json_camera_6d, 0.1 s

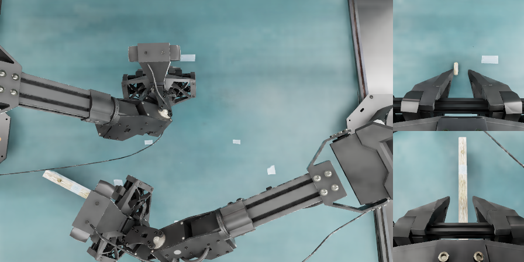R -186 145 674, -68 -15 72, 44 -87 23, 37. L -79 -140 781, -5 -60 80, 100 -4 3, 24. Camera 769, 5 -21 -98
{"right": {"position": [-0.186, 0.145, 0.674], "rotation": [-0.586, -0.470, -0.660, 0.438, -0.869, 0.229], "gripper": 0.037}, "left": {"position": [-0.079, -0.140, 0.781], "rotation": [-0.011, -0.797, -0.603, 0.999, -0.036, 0.030], "gripper": 0.024}}

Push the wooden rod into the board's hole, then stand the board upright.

{"right": {"position": [-0.187, 0.147, 0.695], "rotation": [-0.598, -0.466, -0.652, 0.442, -0.870, 0.216], "gripper": 0.035}, "left": {"position": [-0.088, -0.139, 0.796], "rotation": [0.011, -0.800, -0.600, 0.998, -0.030, 0.058], "gripper": 0.024}}
